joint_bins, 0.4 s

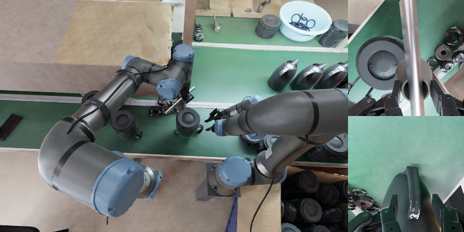R joints -83 -98 -153 -18 129 91, 287 -179 115, -6 63 -77, -100 -10 -1, 46. L joints -111 -80 -116 -73 90 204, 331 -20 307, 0 0 -100, 72 69 0, 42. Camera -183 2 1128, 46 1 -89, 4 -100 1

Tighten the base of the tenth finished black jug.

128 128 128 128 128 128 134 85 106 143 135 128 102 6
